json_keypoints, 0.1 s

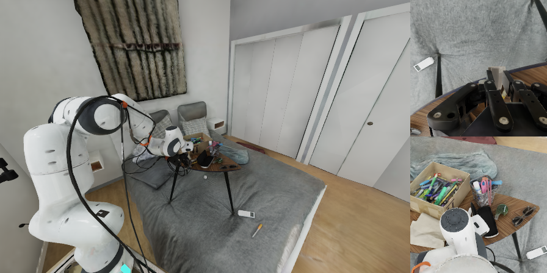R 581 -18 15, 26 -9 -96, 33 95 0, 20. Camera -80 -462 614, 83 38 -41, 41 -91 -1
{"arm": {"points": [549.4, -6.8, 130.6, 574.2, -36.4, 15.3, 587.1, 1.1, 15.3]}}

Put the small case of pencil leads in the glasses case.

{"arm": {"points": [528.1, -22.2, 154.3, 557.5, -40.0, 38.9, 563.3, -20.8, 39.2]}}
